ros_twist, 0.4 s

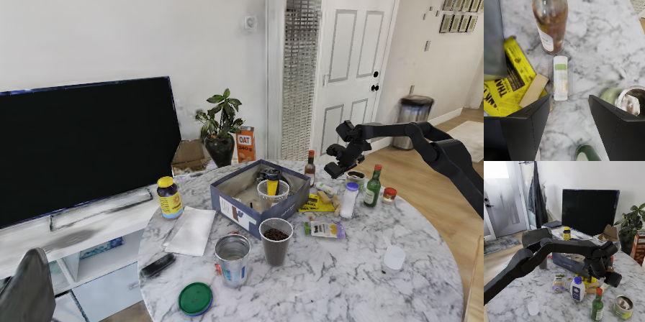R 529 -267 102, 39 -14 -91, -15 -99 9, 46. Camera 164 602 604, 67 -60 -44, -69 -72 -5

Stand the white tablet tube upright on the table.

twist: {linear: {x: 0.001, y: 0.000, z: -0.019}, angular: {x: 0.00, y: 0.00, z: 0.00}}
gripper: {position: 0.046}
